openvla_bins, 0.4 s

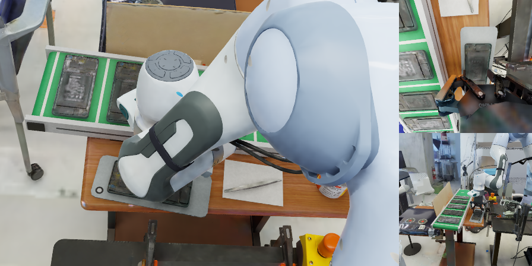R -93 91 979, -14 55 83, -12 82 -56, 65. Camera 893, 15 -55 -82

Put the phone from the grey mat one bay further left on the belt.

127 133 134 128 128 128 254
